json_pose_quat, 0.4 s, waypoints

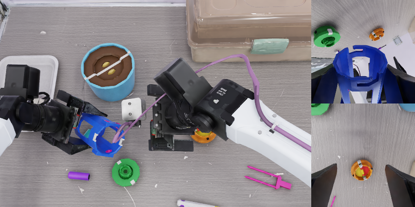R 281 6 151, 19 48 -86, 97 5 24, 86. L 269 183 141, 23 -54 -81, 84 -32 45, 70. Camera 0 8 856, 42 4 -90, 2 -100 -4
{"right": {"position": [0.281, 0.006, 0.151], "rotation": [0.092, -0.644, -0.718, -0.249], "gripper": 0.086}, "left": {"position": [0.269, 0.183, 0.141], "rotation": [0.304, 0.810, 0.499, -0.045], "gripper": 0.070}}

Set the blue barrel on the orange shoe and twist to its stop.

{"right": {"position": [0.258, 0.057, 0.213], "rotation": [0.068, -0.377, -0.835, -0.394], "gripper": 0.087}, "left": {"position": [0.274, 0.176, 0.151], "rotation": [0.332, 0.803, 0.493, -0.047], "gripper": 0.058}}
